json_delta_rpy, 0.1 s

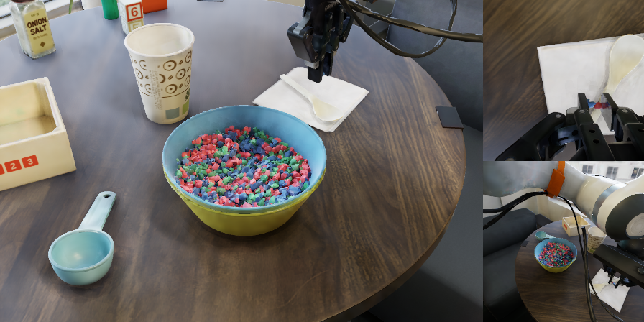R 661 -207 44, -1 -1 -100, -13 99 -1, 20. Camera 231 315 442, 57 -50 -65, -66 -75 0

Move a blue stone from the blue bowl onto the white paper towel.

{"arm": {"position": {"x": 0.0, "y": 0.1, "z": -2.2}, "grip": 0.00}}
